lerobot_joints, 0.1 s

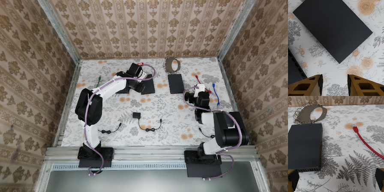R joints 2 88 23 41 3 1, 387 -286 97, 91 1 -41, 2 -100 1, 93. L joints -33 110 86 -38 1 3, 408 71 112, 39 -24 -89, -53 -85 -1, 31. Camera -161 -9 975, 50 5 -86, 4 -100 -3
{"right_j1.pos": 2.1, "right_j2.pos": 88.0, "right_j3.pos": 22.7, "right_j4.pos": 41.4, "right_j5.pos": 3.0, "right_j6.pos": 1.0, "right_grip.pos": 100, "left_j1.pos": -32.7, "left_j2.pos": 110.5, "left_j3.pos": 86.1, "left_j4.pos": -37.8, "left_j5.pos": 0.5, "left_j6.pos": 2.6, "left_grip.pos": 33}

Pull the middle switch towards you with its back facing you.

{"right_j1.pos": 2.1, "right_j2.pos": 88.0, "right_j3.pos": 22.7, "right_j4.pos": 41.4, "right_j5.pos": 3.0, "right_j6.pos": 1.0, "right_grip.pos": 100, "left_j1.pos": -33.0, "left_j2.pos": 122.5, "left_j3.pos": 100.8, "left_j4.pos": -55.8, "left_j5.pos": 0.6, "left_j6.pos": 5.3, "left_grip.pos": 33}
